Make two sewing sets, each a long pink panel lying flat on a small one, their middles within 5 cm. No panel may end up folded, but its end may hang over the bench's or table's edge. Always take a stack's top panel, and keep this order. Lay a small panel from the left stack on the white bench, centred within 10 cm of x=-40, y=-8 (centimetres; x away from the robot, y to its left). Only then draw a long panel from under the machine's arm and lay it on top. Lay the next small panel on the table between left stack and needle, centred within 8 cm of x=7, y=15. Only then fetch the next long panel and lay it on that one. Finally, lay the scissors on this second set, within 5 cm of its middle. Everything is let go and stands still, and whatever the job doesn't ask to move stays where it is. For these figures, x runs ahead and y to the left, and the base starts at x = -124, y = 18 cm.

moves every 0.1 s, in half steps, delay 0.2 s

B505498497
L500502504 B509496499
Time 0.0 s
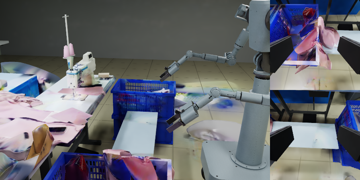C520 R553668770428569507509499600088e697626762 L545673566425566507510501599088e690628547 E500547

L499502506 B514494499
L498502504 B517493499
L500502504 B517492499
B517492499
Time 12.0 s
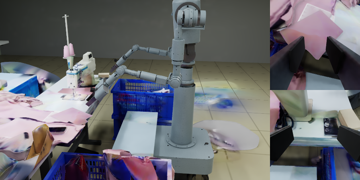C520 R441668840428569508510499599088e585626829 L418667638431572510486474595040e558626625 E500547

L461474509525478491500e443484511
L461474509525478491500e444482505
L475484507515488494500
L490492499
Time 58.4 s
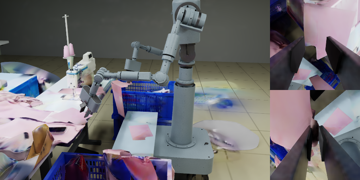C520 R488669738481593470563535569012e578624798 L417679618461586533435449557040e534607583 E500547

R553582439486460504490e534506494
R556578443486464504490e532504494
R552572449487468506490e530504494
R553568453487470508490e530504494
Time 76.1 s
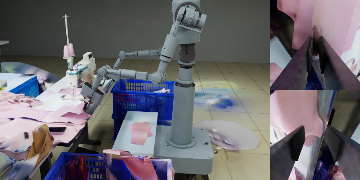C520 R432686770450586498586550503041e558615790 L413686649458590515416456530011e530615613 E500547

L488518616498476502490e485494607
L493506624500478504490e486486604
L491494628501480506490e488482600
L493484630501484508490e490476598
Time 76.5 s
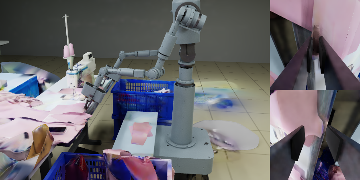C520 R432686770450586498586550503041e558615790 L410690668456589506412455515011e527614631 E500547

L494476622501488510490e494476587
L499474605503492510490e498478571
L500476581503496508490e498482553
L500486546e498488531
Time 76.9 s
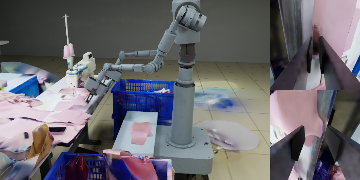C520 R432686770450586498586550503041e558615790 L409687695449586501414449503011e525610650 E500547

L500494518e497494512
L501498506
hold
hold
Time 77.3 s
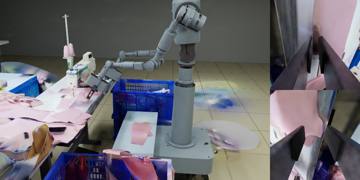C520 R432686770450586498586550503041e558615790 L409685701447585501415447502011e525608656 E500547

hold
L498508500
L496518502
L498518502500498500490
L498514502e477494477
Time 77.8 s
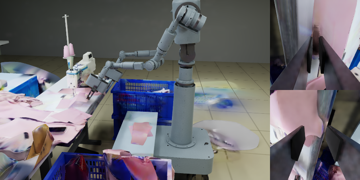C520 R432686770450586498586550503041e558615790 L408687701448585501415448502010e524607655 E500547

L498514504e472492471
L494512497
L498510498
L498508502
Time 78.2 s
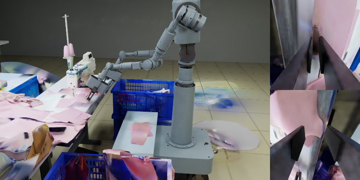C520 R432686770450586498586550503041e558615790 L408690703447585501415447501010e521606653 E500547

L498510502e485492490
L498508500e482492486
L496506498
L498506500
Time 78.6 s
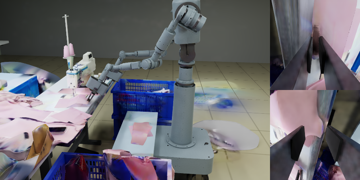C520 R432686770450586498586550503041e558615790 L408691705447585502415447501010e519605653 E500547

L498506500
L498506500
L500506502
L500508502
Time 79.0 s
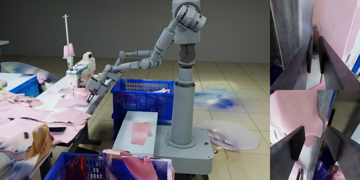C520 R432686770450586498586550503041e558615790 L408693703448585501415448501010e518604652 E500547

L498508502
L498506502e488492497
L498506500e489492495
L498506498
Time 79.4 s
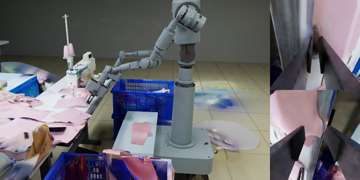C520 R432686770450586498586550503041e558615790 L408695704448585501415448501010e517603653 E500547

hold
hold
hold
hold
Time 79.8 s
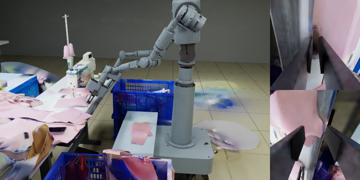C520 R432686770450586498586550503041e558615790 L408696705448585501415448501010e516602653 E500547

L500500500500498500530
L500500500498498500530
L500500500500500500519
hold
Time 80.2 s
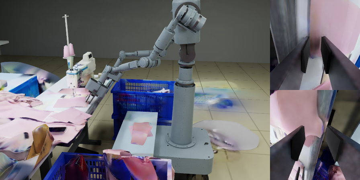C520 R432686770450586498586550503041e558615790 L406694705446584501416446501030e515602653 E500547

hold
hold
L508482499
L516462498
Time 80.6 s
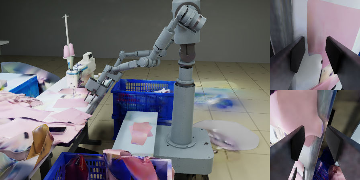C520 R432686770450586498586550503041e558615790 L406694705446584501416446501039e515602652 E500547

L530438482
L542422467
L552432445
L554442431e540540415
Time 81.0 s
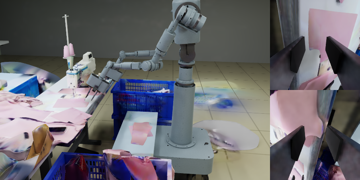C520 R433686770450586498586550503041e558615790 L411684702447585501415447501039e520608646 E500547

L555448423e537534411
L555446423
L555446423
L555444423
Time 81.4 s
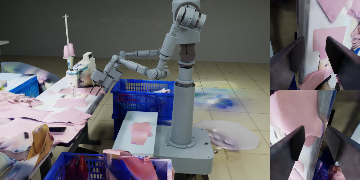C520 R433686770450586498586550503041e558615790 L422670688447585501415447501039e529616631 E500547

L555444423
L555444425
L543458440
L533468456
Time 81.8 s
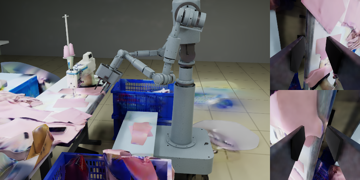C520 R433686770450586498586550503041e558615790 L434658672447585501415447501039e537620617 E500547

L517482476
L503498494
L500502500
hold
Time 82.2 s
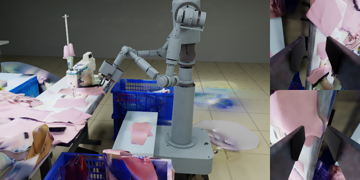C520 R432686770450586498586550503041e558615790 L440651664447585501415447501039e542621611 E500547

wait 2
R498510498
R498518498
R500520498
R500518500e496504521
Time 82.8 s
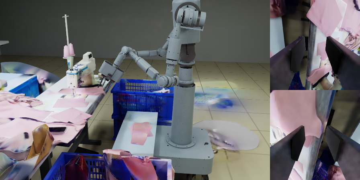C520 R433688770450587498587550503041e558614791 L440652664447585501415447501039e542621611 E500547

R500516500e495506525
R498514502
R498512500
R500512500
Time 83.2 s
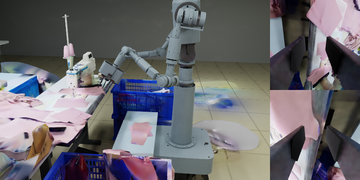C520 R433692769450587498587550503041e556615793 L440652664447585501415447501039e542621611 E500547

R500510500
R500510500e498502516
R500508498e496504519
R498508502
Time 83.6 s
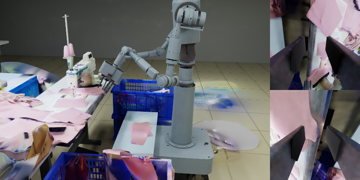C520 R433694769450587498587550503041e556615794 L440652664447585501415447501039e542621611 E500547

R500508500
R500508500
R500508500
R500508500
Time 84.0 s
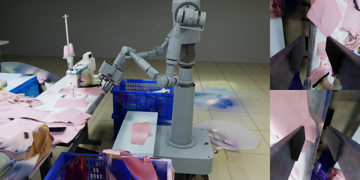C520 R432696769450587498587550503041e555615796 L440652664447585501415447501039e542621611 E500547

R500508500e498502514
R500508500e496502517
R498508502
R500508500498498500500
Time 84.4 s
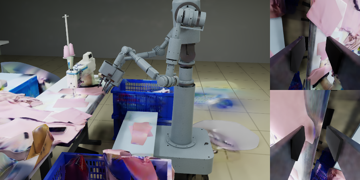C520 R432697769450587498587550503041e554615797 L440652664447585501415447501039e542621611 E500547

hold
hold
hold
hold
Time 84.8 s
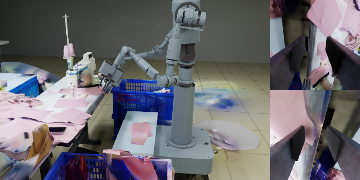C520 R432698769450587497586550504041e554615798 L440652664447585501415447501039e542621611 E500547

R500500500500500500460
R500500500500500500460
R498498498500500502477
R502502500500500500488
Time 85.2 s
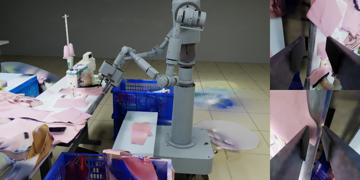C520 R431697769449586497586551504014e554615798 L440652664447585501415447501039e542621611 E500547

R502502500500500500488
R500500500500500500488
R514488498
R526478499
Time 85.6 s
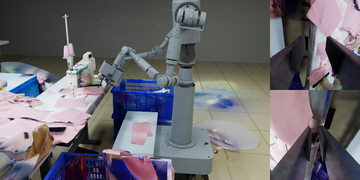C520 R431698769449586497586551504014e555615798 L440652664447585501415447501039e542621611 E500547

R548462496
R566446494
R570440494
R564438492
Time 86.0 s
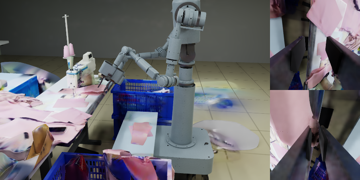C520 R439691768450586497586550504014e562619799 L440652664447585501415447501039e542621611 E500547

R558430493e544516511
R548424494e530512513
R538420499
R534416498
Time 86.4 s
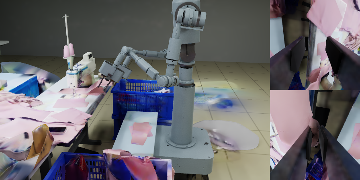C520 R454675767450587497586550504014e574623799 L440652664447585501415447501039e542621611 E500547

R528410497
R522410497
R522410495
R522408495
